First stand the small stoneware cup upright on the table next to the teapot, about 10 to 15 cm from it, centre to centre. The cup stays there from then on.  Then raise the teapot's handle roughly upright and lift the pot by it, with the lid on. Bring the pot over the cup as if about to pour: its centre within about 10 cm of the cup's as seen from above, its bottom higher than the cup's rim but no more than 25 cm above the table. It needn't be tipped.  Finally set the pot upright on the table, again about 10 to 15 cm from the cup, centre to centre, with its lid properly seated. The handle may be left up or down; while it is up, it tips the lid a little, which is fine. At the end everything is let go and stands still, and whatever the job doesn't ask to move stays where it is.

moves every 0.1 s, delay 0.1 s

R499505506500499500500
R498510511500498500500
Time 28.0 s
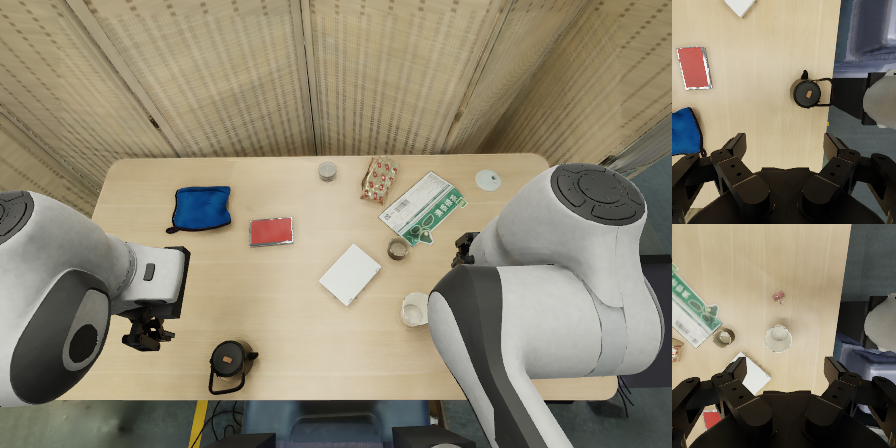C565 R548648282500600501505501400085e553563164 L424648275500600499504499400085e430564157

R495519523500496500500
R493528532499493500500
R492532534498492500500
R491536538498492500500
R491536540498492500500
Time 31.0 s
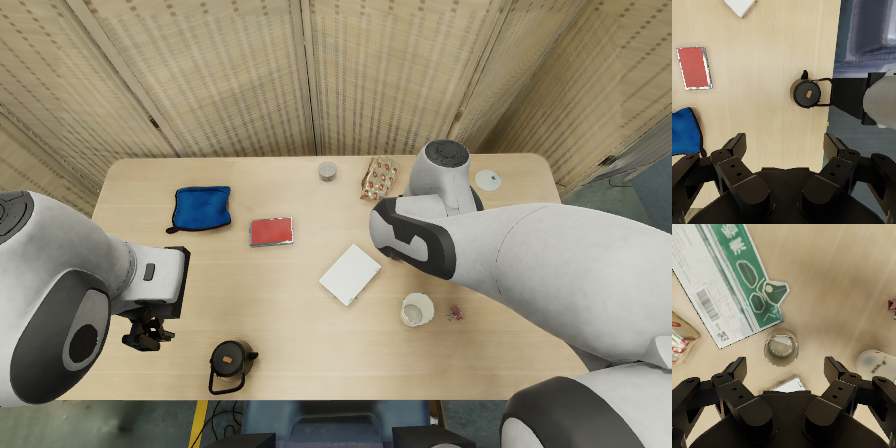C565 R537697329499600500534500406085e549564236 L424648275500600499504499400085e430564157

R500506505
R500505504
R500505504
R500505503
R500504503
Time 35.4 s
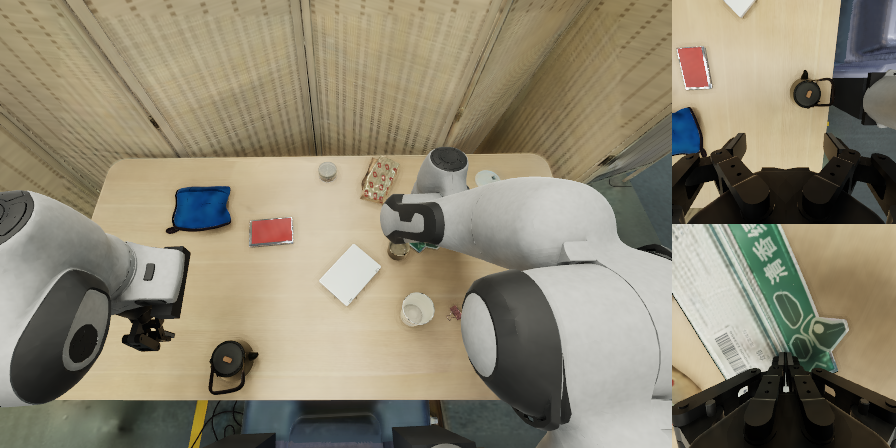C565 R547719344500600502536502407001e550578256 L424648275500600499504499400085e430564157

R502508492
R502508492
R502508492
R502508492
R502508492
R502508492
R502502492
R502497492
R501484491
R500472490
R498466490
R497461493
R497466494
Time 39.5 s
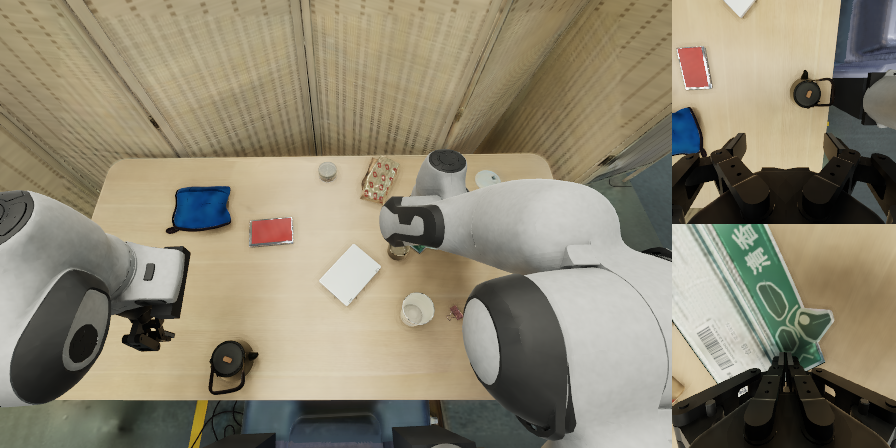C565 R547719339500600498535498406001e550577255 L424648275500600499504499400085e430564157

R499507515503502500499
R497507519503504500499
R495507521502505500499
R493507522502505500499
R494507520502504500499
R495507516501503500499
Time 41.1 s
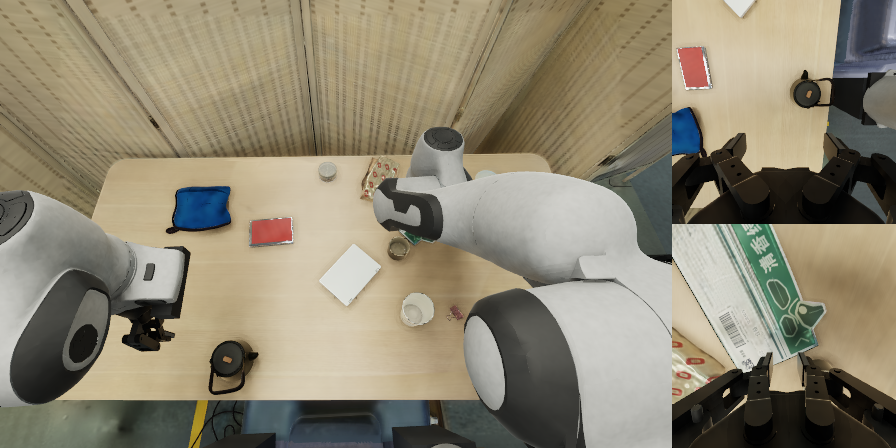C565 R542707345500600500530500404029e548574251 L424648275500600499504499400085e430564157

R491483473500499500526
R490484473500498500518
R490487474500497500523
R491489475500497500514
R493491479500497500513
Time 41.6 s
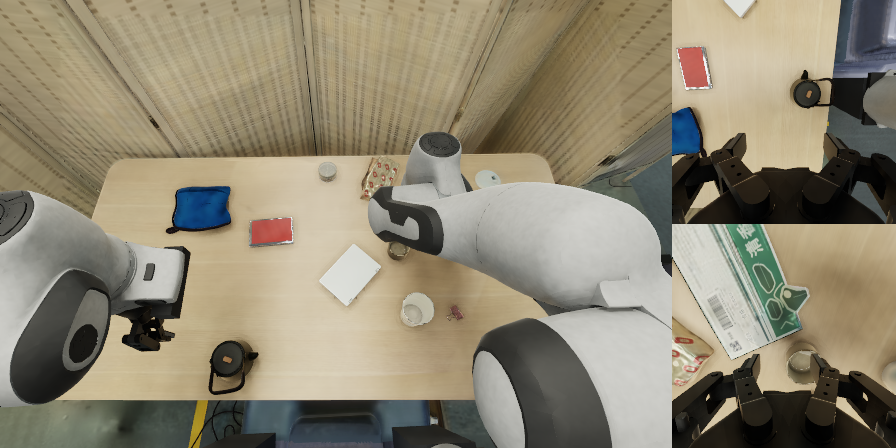C565 R538703338500600500531500405060e548569245 L424648275500600499504499400085e430564157

R494492482501498500516
R496493485501498500511
R496493486501497500508
R496494487502497500500
R496494488502497500504
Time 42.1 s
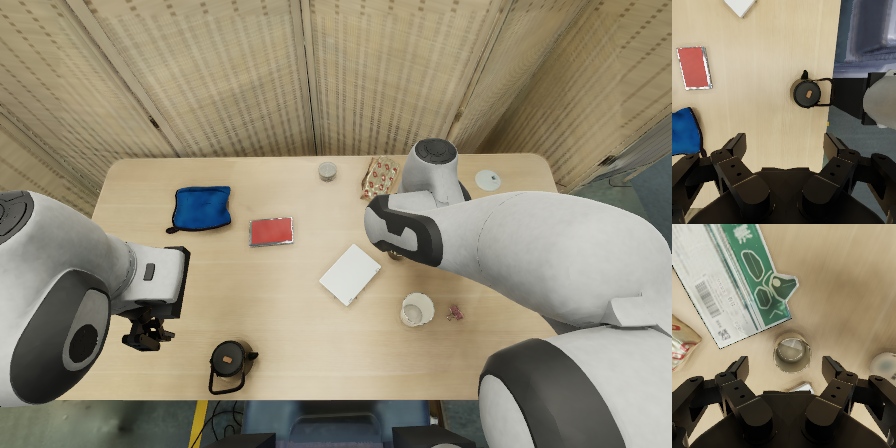C565 R536702333500600498533498406081e547567242 L424648275500600499504499400085e430564157

R496494489502497500500
R497494492502497500500
R499495495503498500500
R500495497503498500500
R501495498503498500500
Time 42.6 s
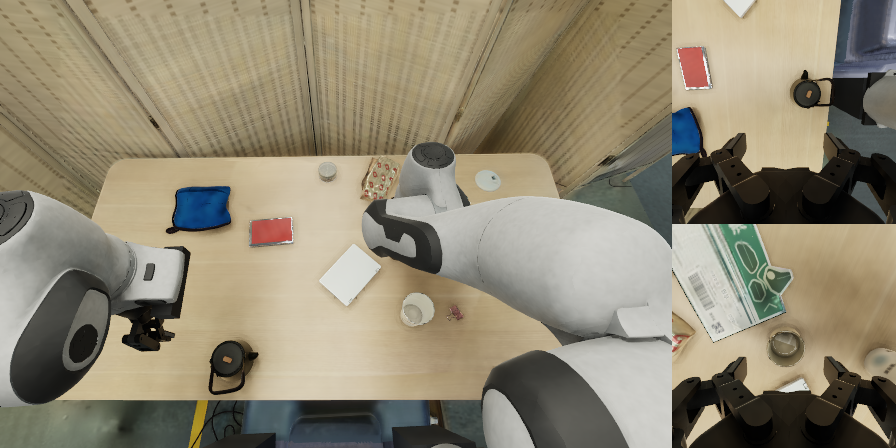C565 R534702330500600498534498406084e547566240 L424648275500600499504499400085e430564157

R501496498503498500500
R501496499503498500500
R501496498
R501497498
R501498499
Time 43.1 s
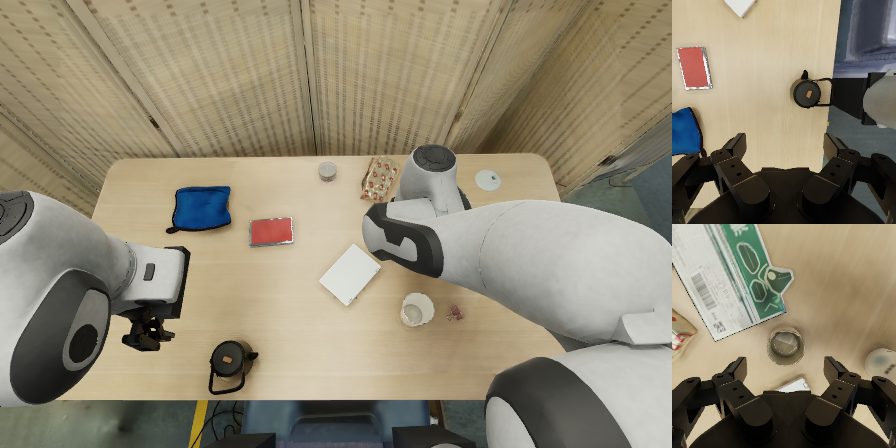C565 R534701330500600500535500406084e547566239 L424648275500600499504499400085e430564157

hold
hold
hold
hold
hold
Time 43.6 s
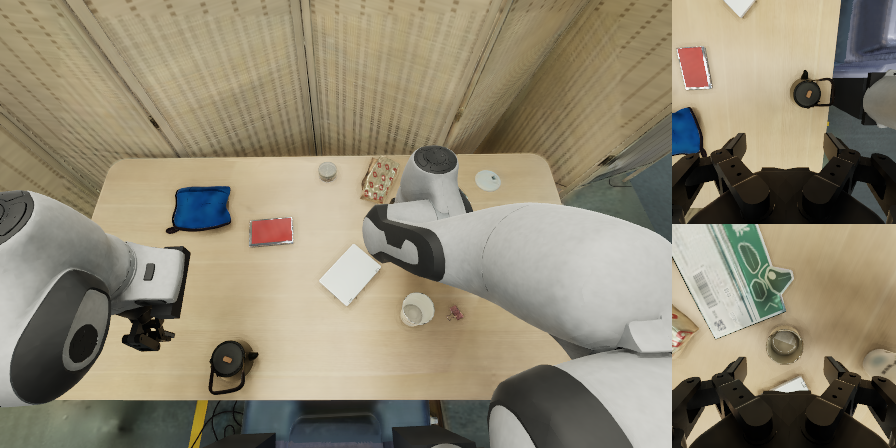C565 R534700329500600501536501407084e547565238 L424648275500600499504499400085e430564157

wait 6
R499506501
R499511501
R499524502
R499535502
R500542501
R500545501
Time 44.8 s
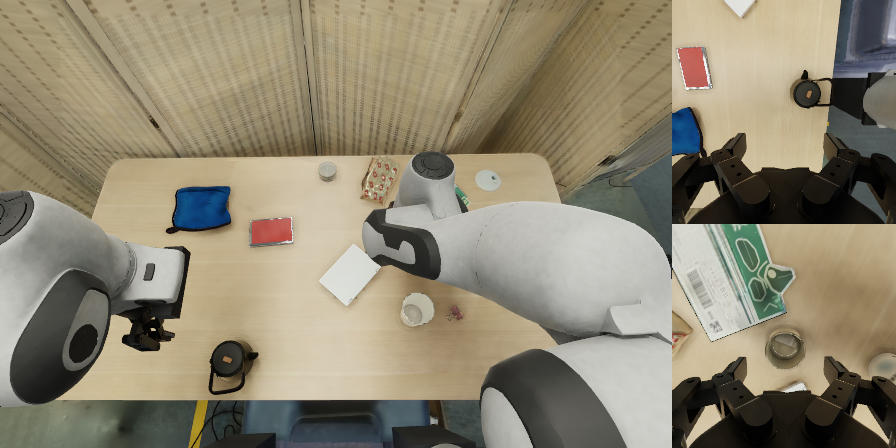C565 R534706329500600501536501407084e547567241 L424648275500600499504499400085e430564157

R500540502
R499533503
R499522504
R499514506
R499507507500501500460
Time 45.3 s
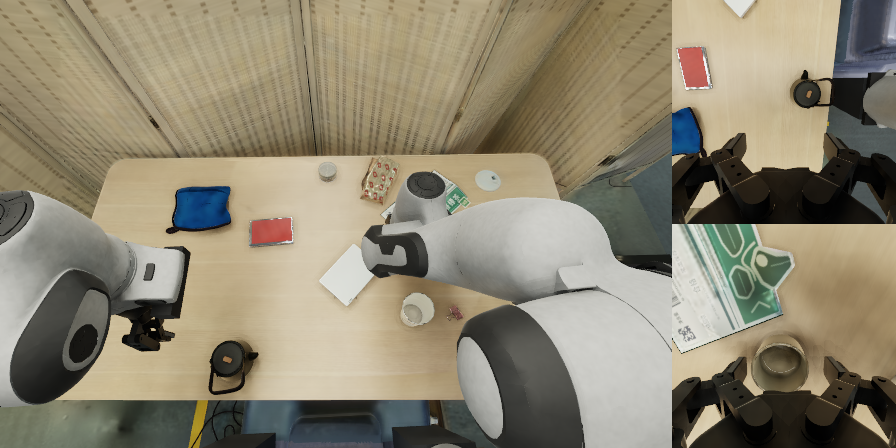C565 R535719328500600500537500407084e546572249 L424648275500600499504499400085e430564157

R499503507500501500460
R499501506500501500460
R499501506500501500460
R499501505500501500460
R499502504499501500460
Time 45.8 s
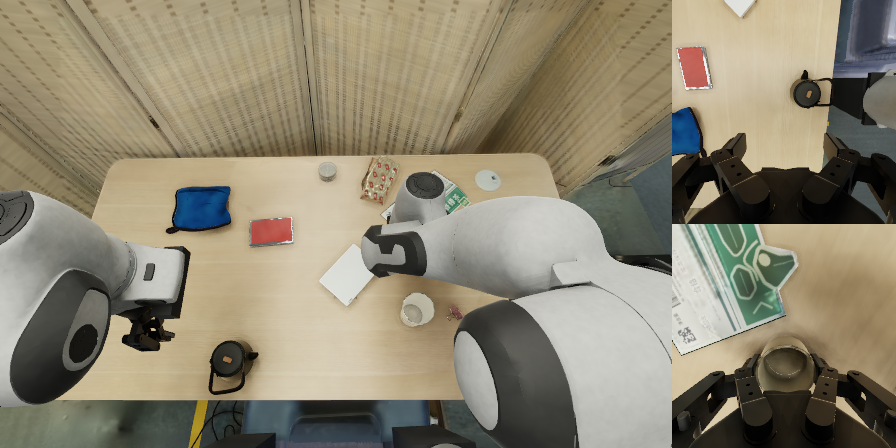C565 R534720329500600500537500407053e546573250 L424648275500600499504499400085e430564157

R499502502499501500460
R500502502499501500460
hold
hold
hold
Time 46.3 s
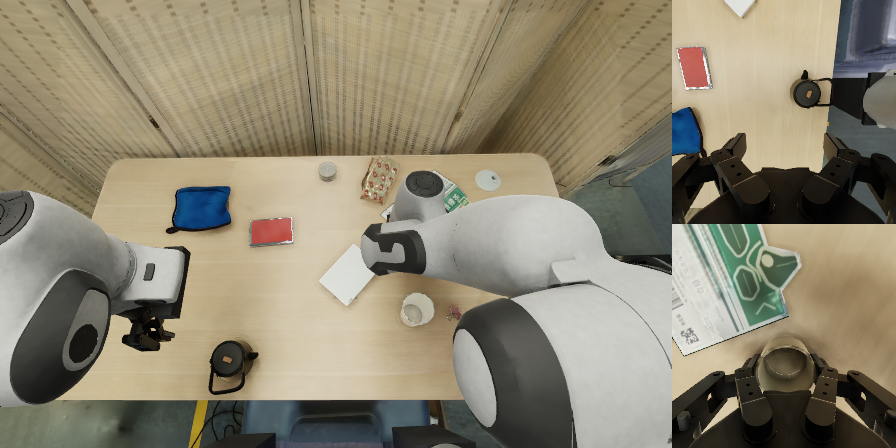C565 R534720330500600500537500407053e546574251 L424648275500600499504499400085e430564157

hold
R500496499
R500490499
R499478498
R498466496
R497461493
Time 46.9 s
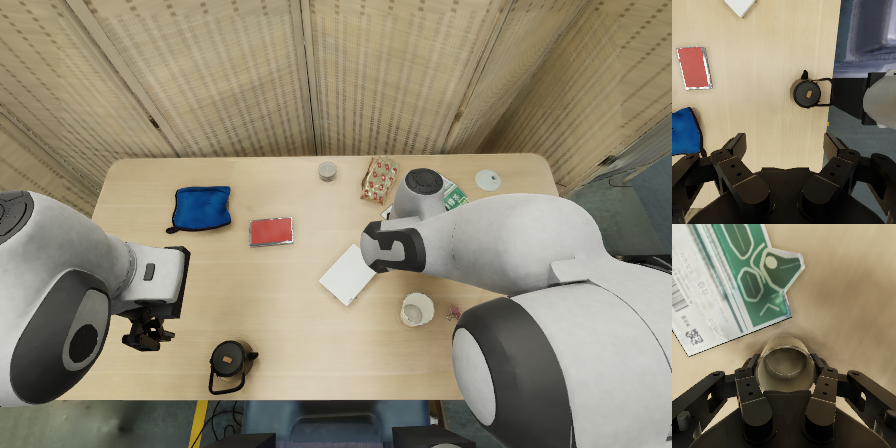C565 R534719331500600500536500407053e546573250 L424648275500600499504499400085e430564157

R496459491
R496467489
R497477488
R498485487
R498490486
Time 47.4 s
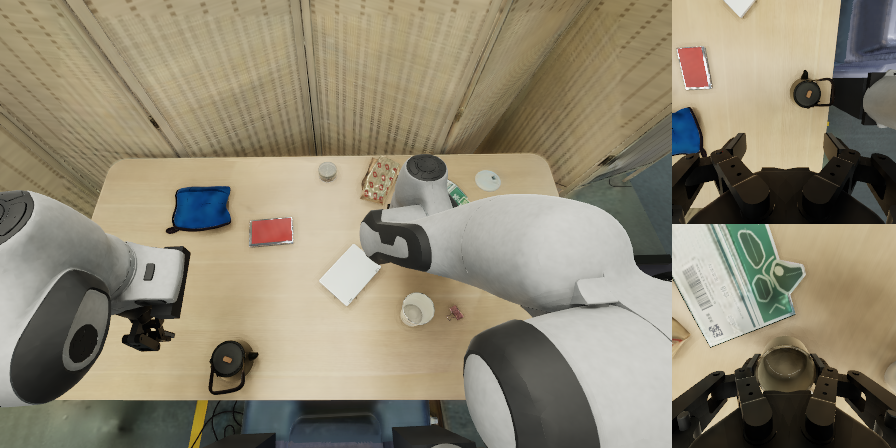C565 R534710332500600501536500407053e546570246 L424648275500600499504499400085e430564157

R498491486
R498491488
R499492491
R500494495
R501497498
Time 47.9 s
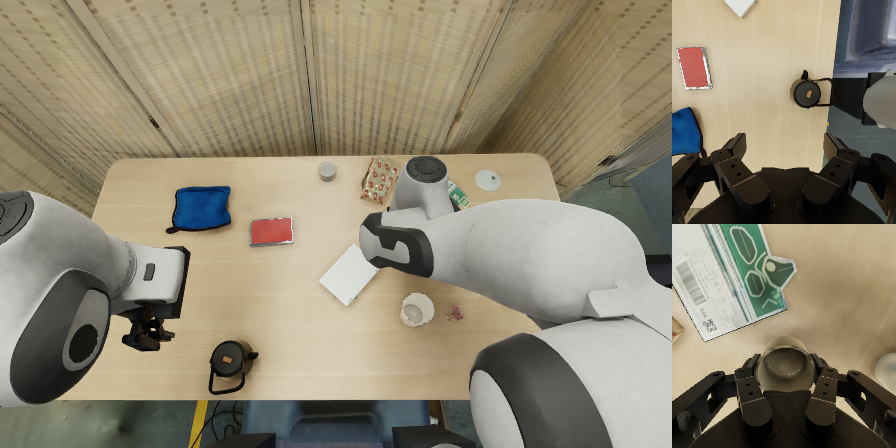C565 R533708329500600500536500407053e546568243 L424648275500600499504499400085e430564157

hold
R500502502
R500503502
R500503502
R500503502
R500503502
R500503502
R500503502
R499503503
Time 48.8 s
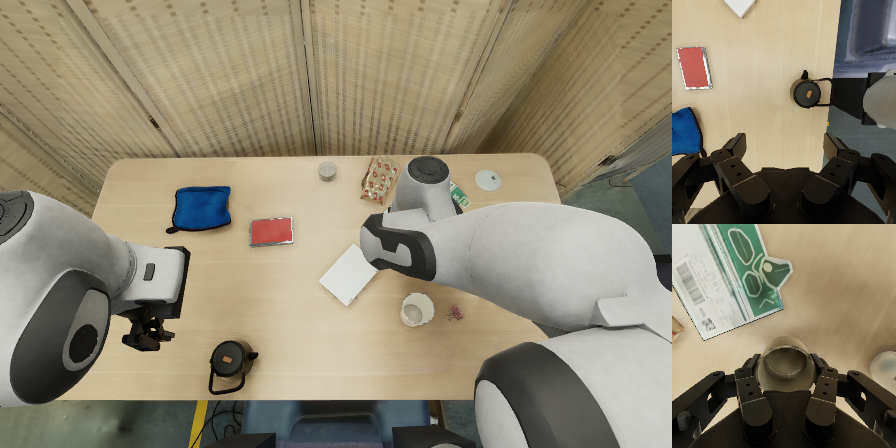C565 R533707328500600500536500407053e547567242 L424648275500600499504499400085e430564157

R499502503
R499501503
R499500504
R499499504
R499500503
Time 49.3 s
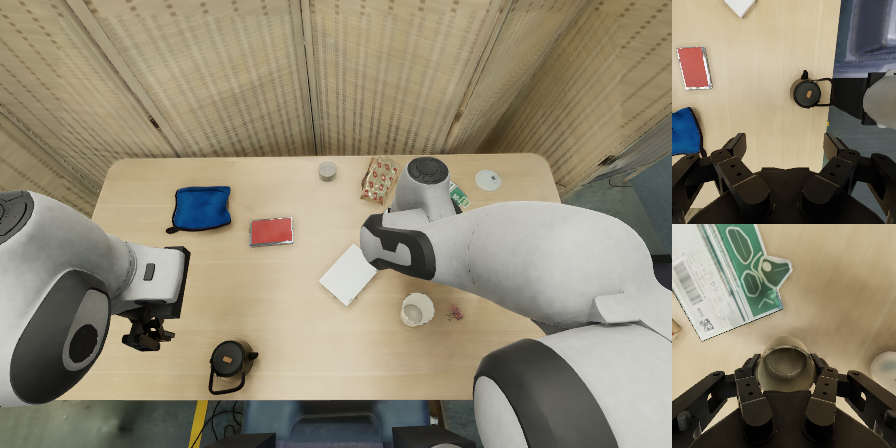C565 R533708328500600499536499407053e547568243 L424648275500600499504499400085e430564157

hold
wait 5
R494499495 L500497508
R488498490500501500490 L499494515
R477497480501502500490 L499488529
R469496472 L498484540
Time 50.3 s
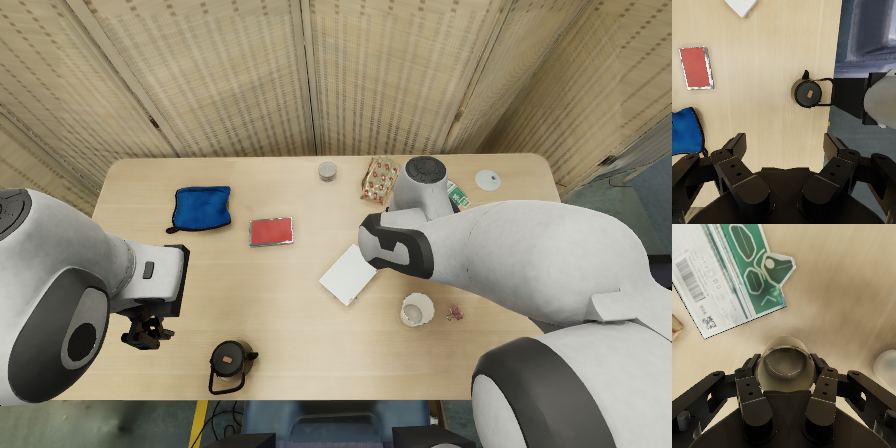C565 R531708328500600499536499407053e546568243 L424647276500600500504500400085e430563159

R465494465501503500490 L498483548
R463491461501503499490 L497483552
R464489460501503499490 L497484554
R466488460502503499490 L496484555
R476489468502502499490 L497489544
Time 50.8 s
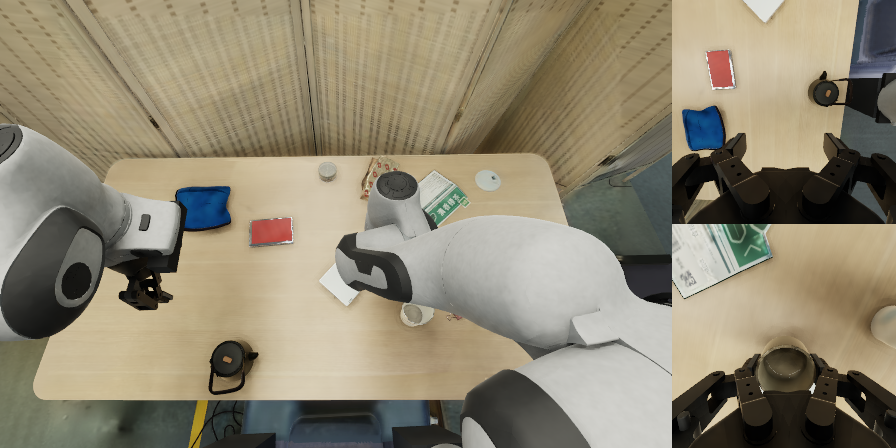C565 R517708319499600498533498405053e543566239 L424640291500600502503502400085e429559170

R477490468502502499490 L496488543497500500500
R476490467502503499490 L496487543497500500500
R472490465502503499490 L496483545497500500500
R477491470502502499490 L496486537496500500500
R476491469503502499490 L495485539496500501500
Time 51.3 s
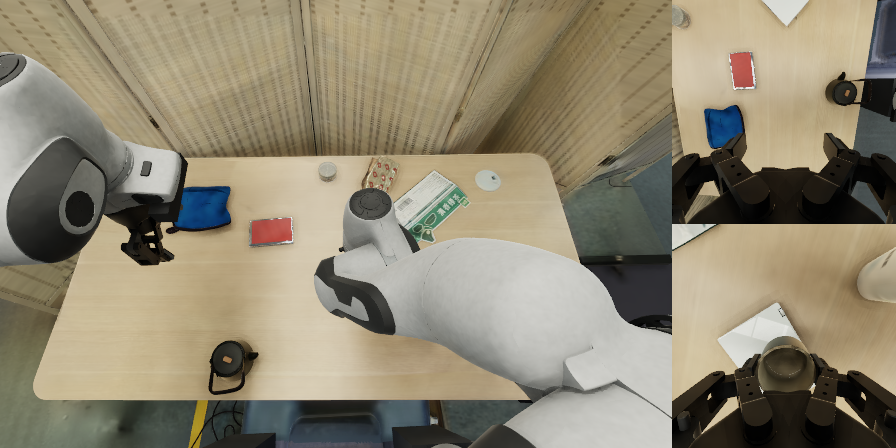C565 R506707309499600498530498404053e540564234 L424635306500600503503503400085e428556185

R475491468503502499490 L495485542496500501500
R472491465503502499490 L494483547497500501500
R478492470502502499490 L495487539497499501500
R477491469502502499490 L494487540497499501500
R477491468502502499490 L494487540496499501500
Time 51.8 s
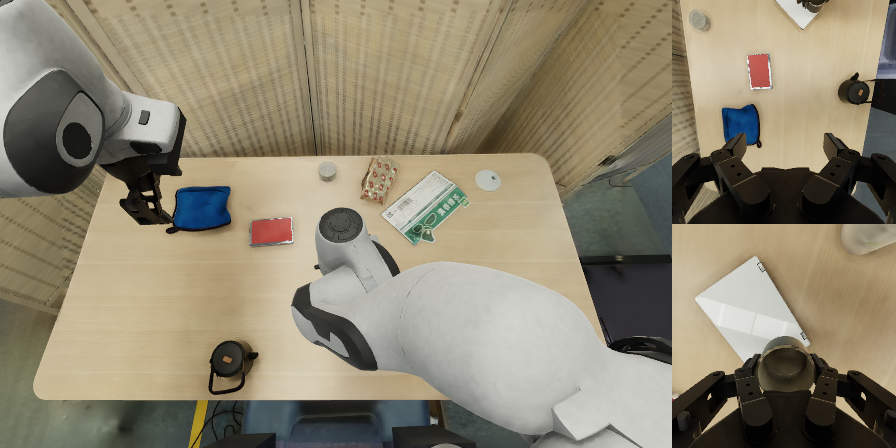C565 R494705299499600498527498404053e538562229 L423628320501600502503502400085e427555198

R473491465502502499490 L494485544496499501500
R480492471502502499490 L495488536497500501500
R478492470502502499490 L495492530497500501500
R477492469502502499490 L495494524497500501500
R473492466502503499490 L495494521497500501500
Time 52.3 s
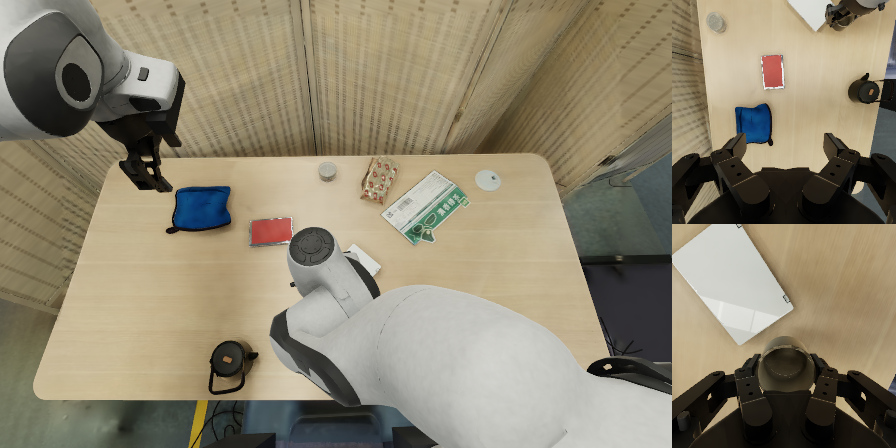C565 R483704290499600498524498403053e536561225 L423624331501600502503502400085e427557210

R480493471502502499490 L496495516497500501500
R479494470502502499490 L496497511
R479495470502502499490 L496499506
R475496467502502498490 L496500503
R473504466502502498490 L496501502
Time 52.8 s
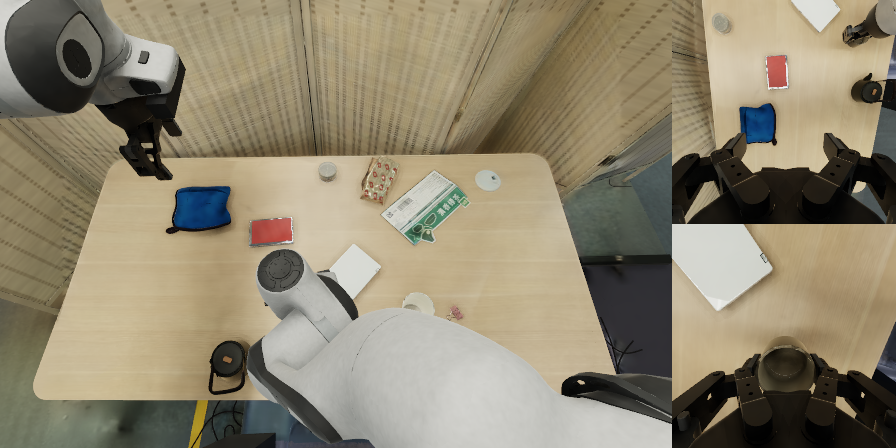C565 R472703280499600498521498402053e533561223 L422622335501600501503501400085e426558215

R473511467502502498490 L497501502
R479514475502501498490 L498501502
R487524485
R493528494
R497530499
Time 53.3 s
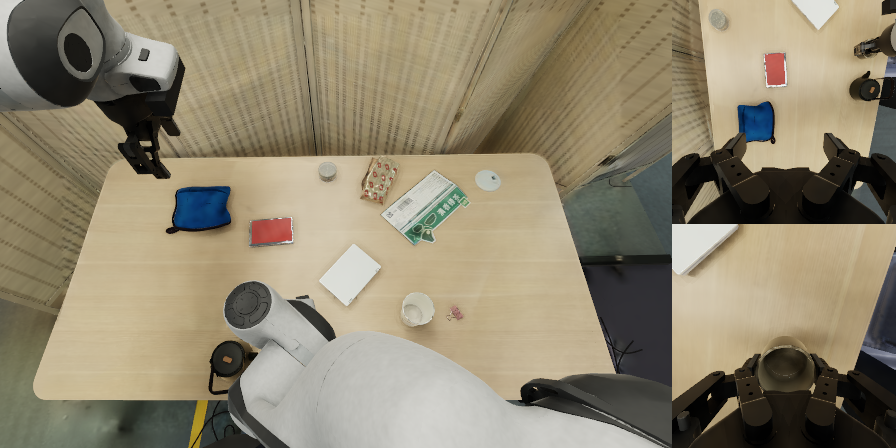C565 R463707269500600498519498402053e529562223 L421623336500600499503499400085e426558217

R498528501
R498524502
R498519502
R499515503
R499513503
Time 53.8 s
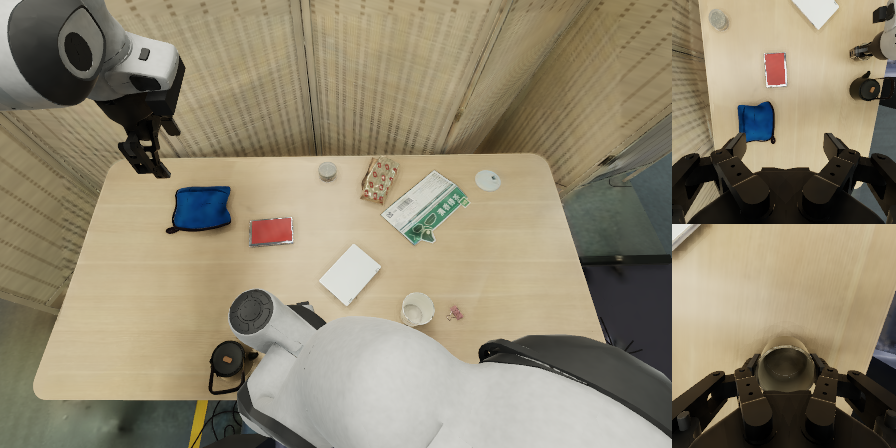C565 R462715268500600498518498402053e525566229 L421623336500600499503499400085e426559217

R500512503
R500510502
R500509502
R500509502
R500507502503499500490
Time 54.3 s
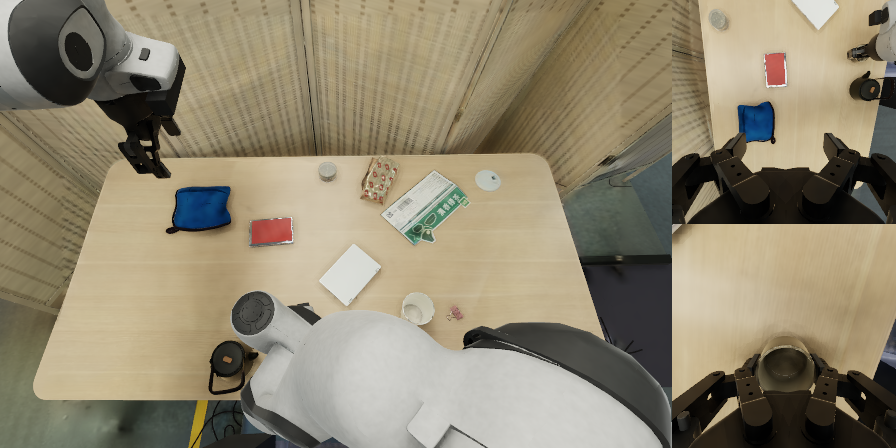C565 R462718268500600498518498402053e523567231 L422623336500600499503499400085e426559217

R501505502
R501503502
R501502502
R501501502
R501501501
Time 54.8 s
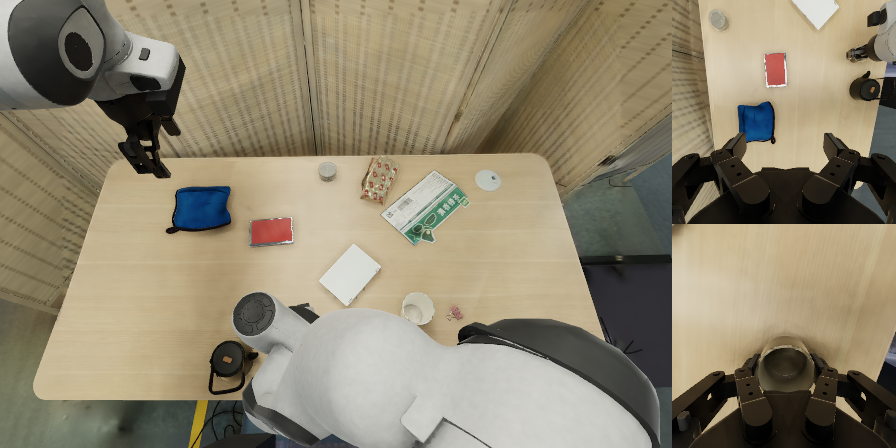C565 R461719269499600498518498402053e522568232 L422623336500600499503499400085e426559217

R501501500
R501501500
R502501499
R502501500
R502500500
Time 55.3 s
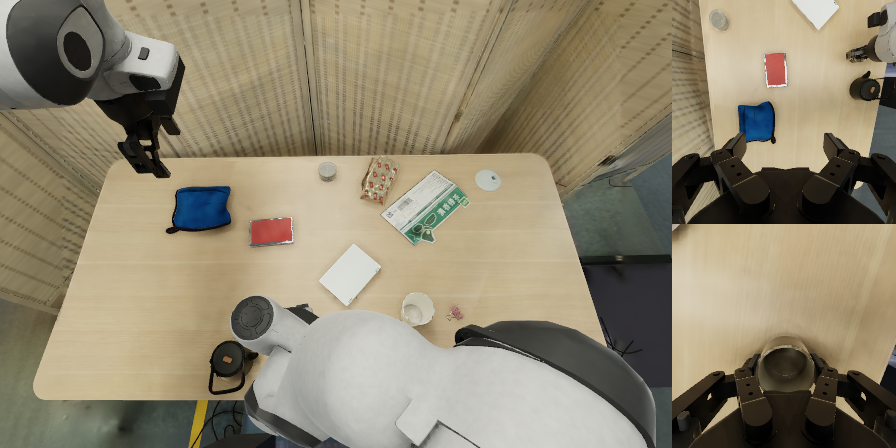C565 R461720269500600500519500402053e522568231 L422622336500600499503499400085e426558217

R502500499
R502500499
R502500499
R502500499
R502500499
R502500499500500500532
R502500499500500500532
R502500499500500499532
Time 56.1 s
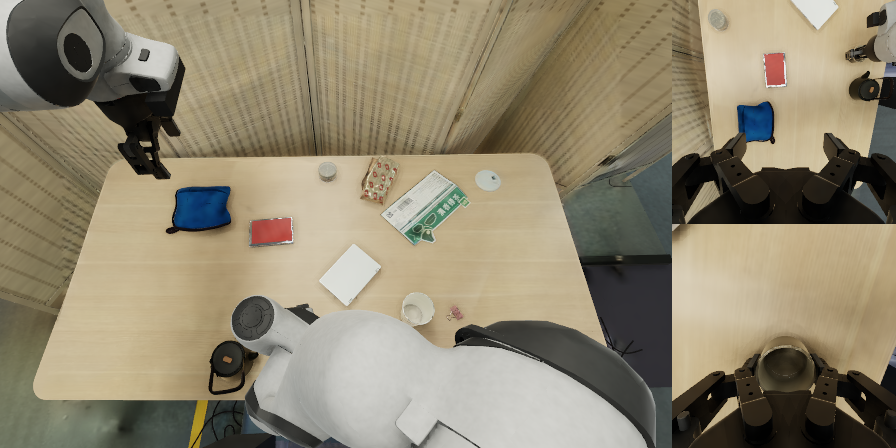C565 R462720269500600500519500402057e522568231 L422623336500600499503499400085e426558216

R501499500500500500524
R498498501500500500515
R498498501500500500506
R498498501
R498498501
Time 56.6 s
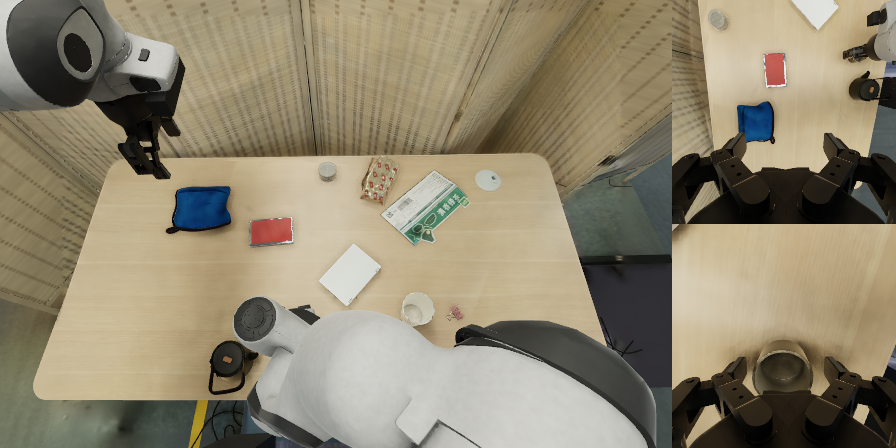C565 R462720269500600500519500402085e522568231 L422623336500600499503499400085e426558216

R498498501
R498498501
R498498501
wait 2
R500491499
R501482499
R500462498
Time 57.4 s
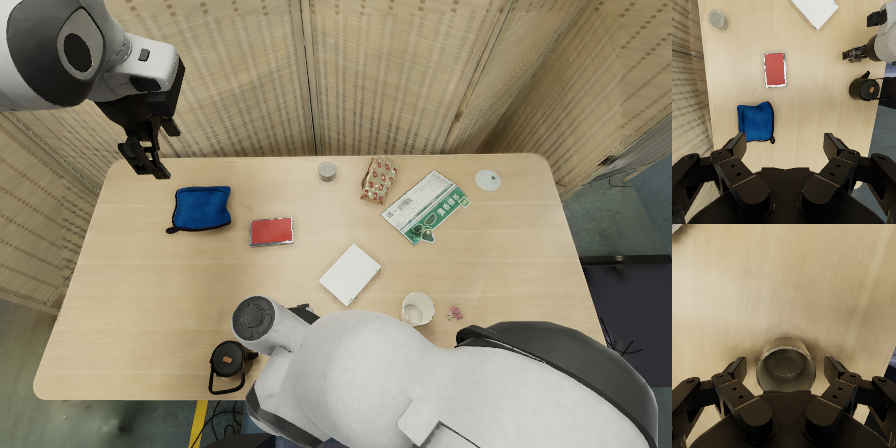C565 R461719269500600501519501402085e522567230 L422623336500600499503499400085e426558216

R499446497500501500500
R490439488504500503500
R482439480507498505500
R476456469509498507500
R474474462510499508500
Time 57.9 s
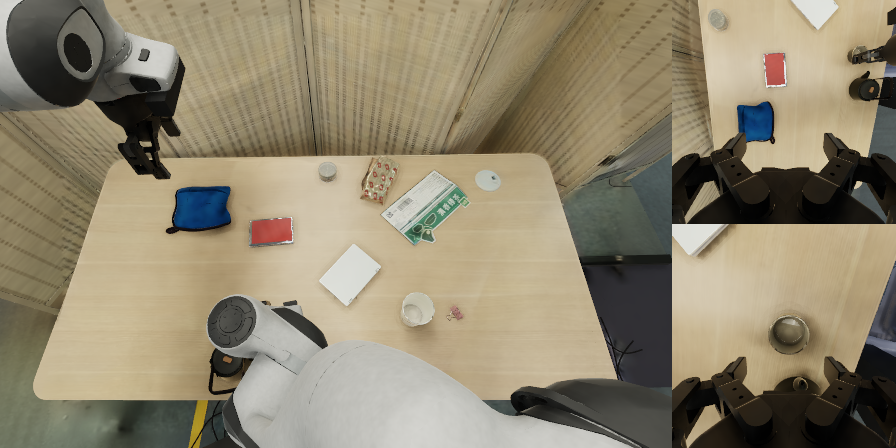C565 R455701268496600506519507402085e529561220 L422623336500600499503499400085e426558216

R474488462510499508500
R473497466511499508500
R475501471510500508500
R477502476509500508500
R480503480506500507500
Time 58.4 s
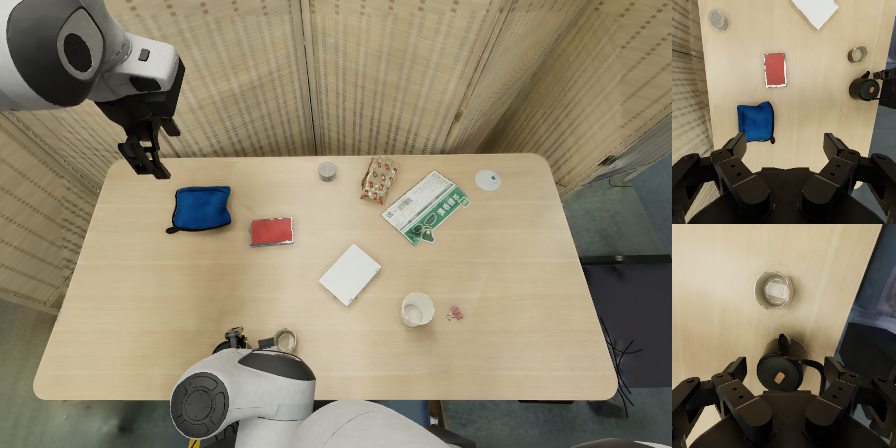C565 R444695256487597521520523405085e531559212 L422623336500600499503499400085e426558216

R484505485504500506500
R486506488503500505500
R487506491502500504500
R487506492501500503500
R487506493501500503500
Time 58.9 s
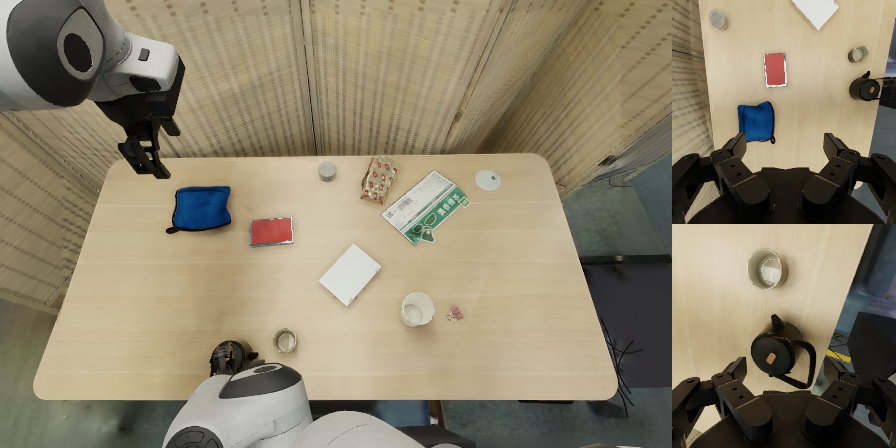C565 R439694250481594528519532407085e530559212 L422623336500600499503499400085e426558216

R487506494501499503500
R487507494
R488507495500500502500
R490507496
R493507498
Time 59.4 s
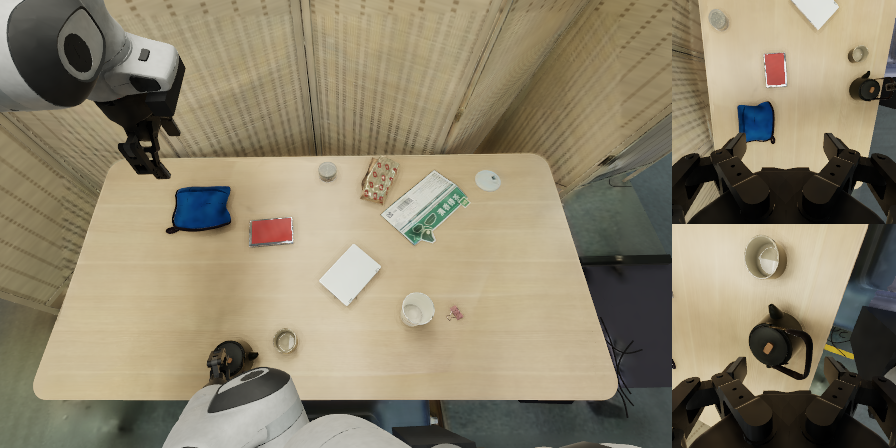C565 R436694248479593531518535408085e529560212 L422623336500600499503499400085e426558216

R495507499
R496507500
R496507500
R496506500
R497505500
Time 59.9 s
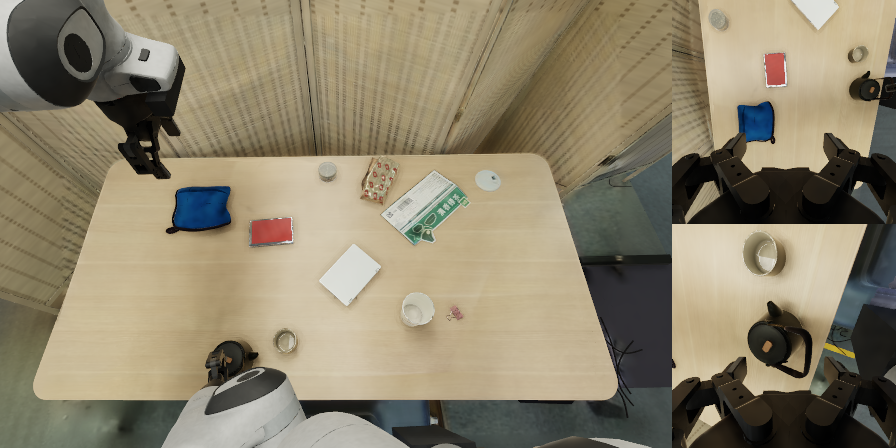C565 R435695248478593531517535408085e528560213 L422623336500600499503499400085e426558216

R497502499
R499500499
R500499499
hold
hold
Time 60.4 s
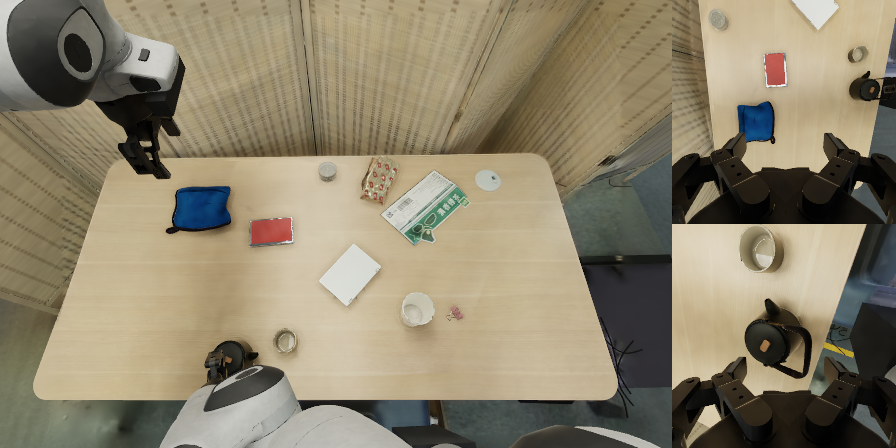C565 R434696248478593530518534408085e526561214 L422623336500600499503499400085e426558216

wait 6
R500502502501499500500
R499506503
R496516507500497500500
R492525509499497500500
R489531510
R487535510
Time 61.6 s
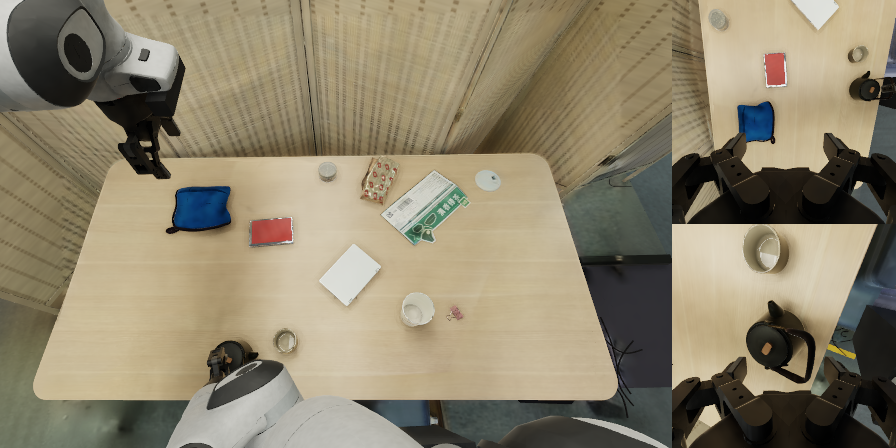C565 R435699249477592531520536409085e525562216 L422623336500600499503499400085e426558216

R486532509
R486527508
R487519508e477513508
R488512508e482510503
R490507507
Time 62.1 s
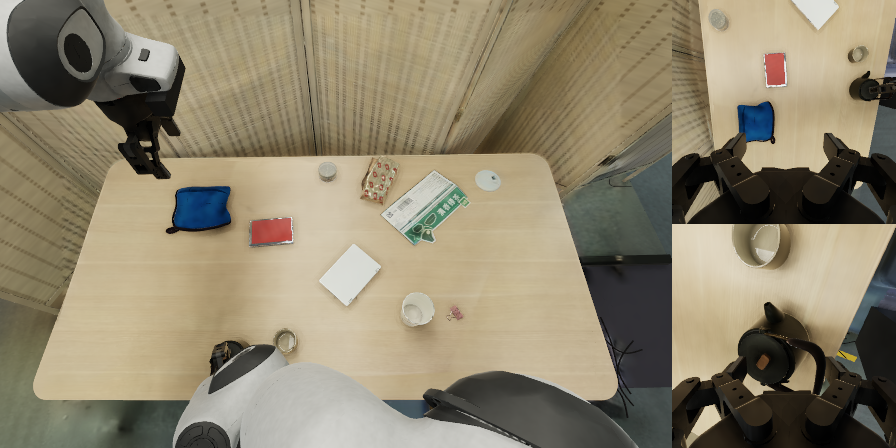C565 R433707252477593529521534408085e518566221 L422623336500600499503499400085e426558216

R491504505
R493501503
R494500503
R494495503
R494490504
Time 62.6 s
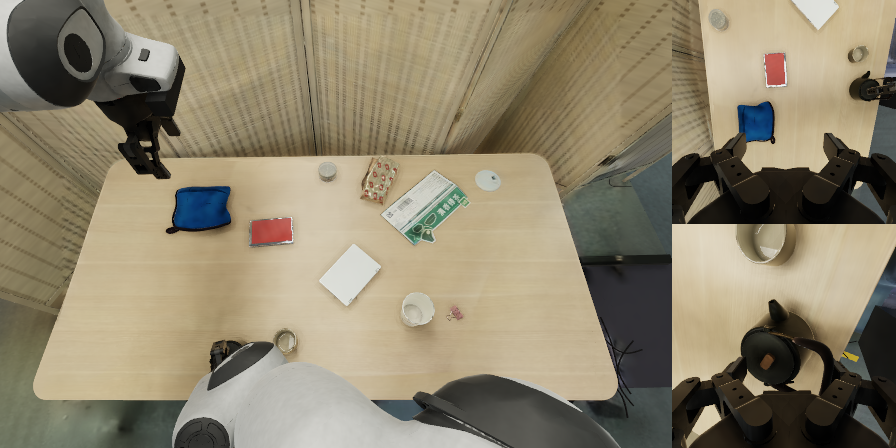C565 R432707254477593530521535408085e516567221 L422623336500600499503499400085e426558216

R494486505
R495482507e509493491
R497480509e511492490
R500480509
R502482509
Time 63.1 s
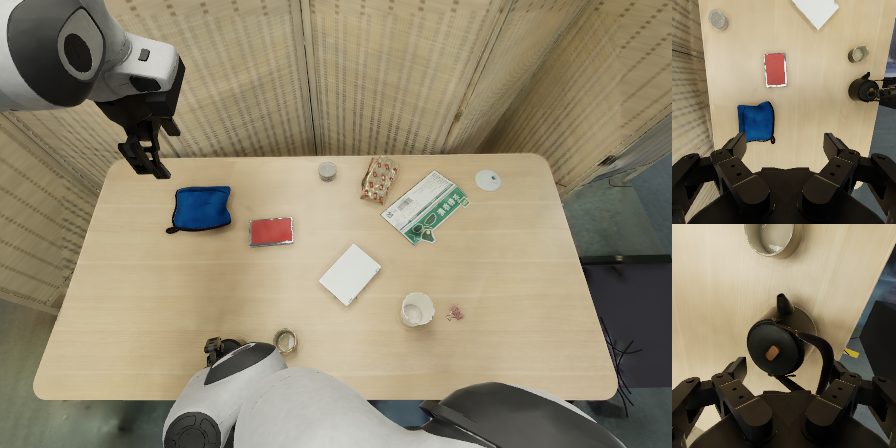C565 R429704255476593529520534408085e517566220 L422623336500600499503499400085e426558216

R504483509
R505485510501499498500
R506486511
R507487512502500498500
R507487513503500498500
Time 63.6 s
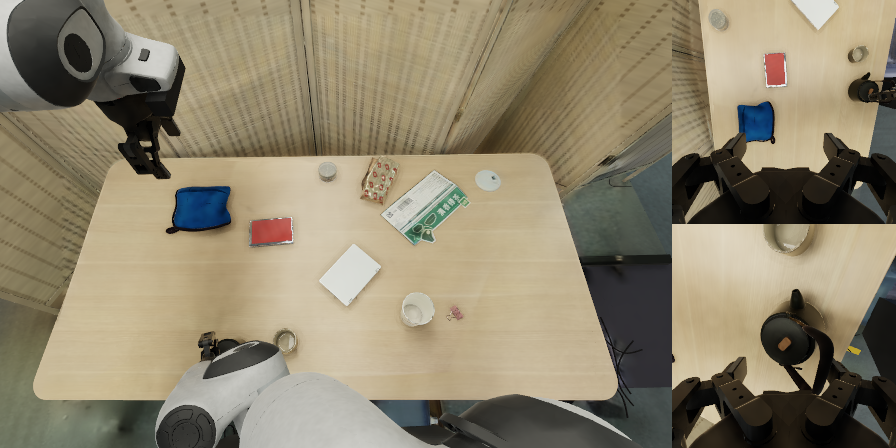C565 R428698257474592529520535408085e520564218 L422623336500600499503499400085e426558216

R507488513503500498500
R507488514503500497500
R507490513503500497500
R507492512503500497500
R506494509502500497500
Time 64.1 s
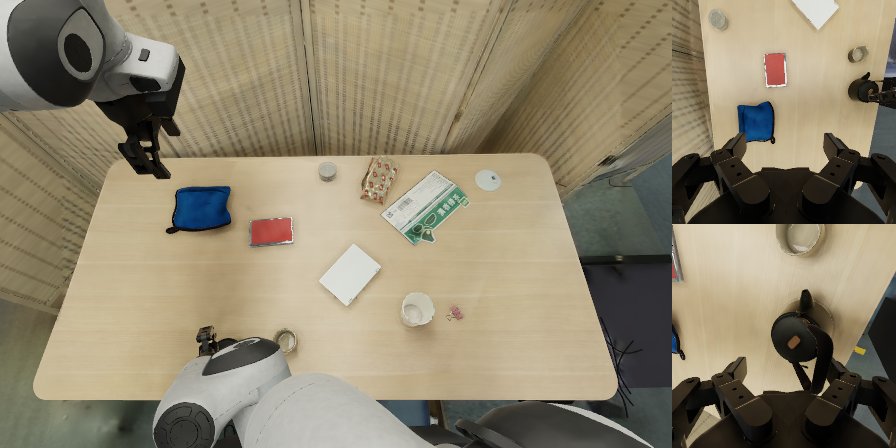C565 R428695259474591531519537409085e522563217 L422623336500600499503499400085e426558216

R506496508502499497500
R506497507501499497500
R506497507501499497500
R506497507501499497500
R505497506
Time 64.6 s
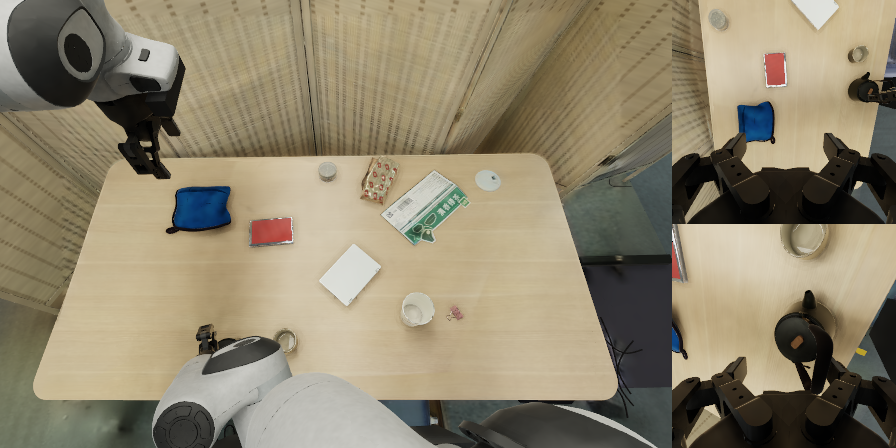C565 R428694260474591532520537409085e522563217 L422623336500600499503499400085e426558216

R504499503
R502500500
R501501498
R501501498
R500501498
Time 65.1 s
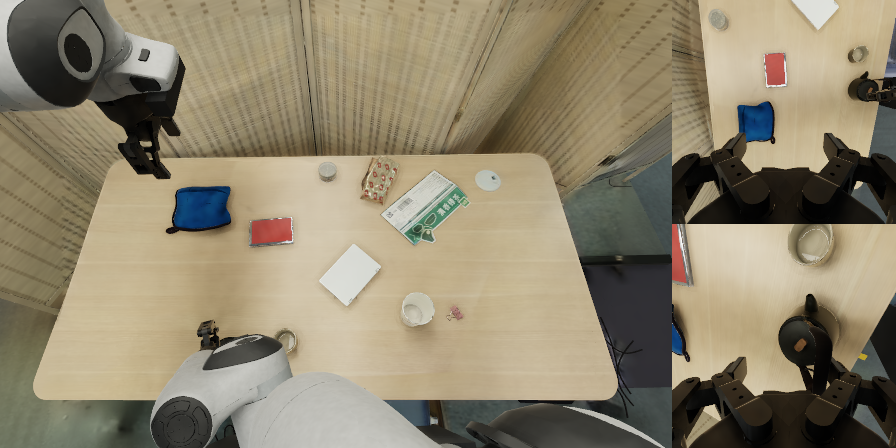C565 R429694262476592533521538410085e523562217 L422623336500600499503499400085e426558216

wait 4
R500499496
R500499493
R501498488501501501500
R503498484
R503497483
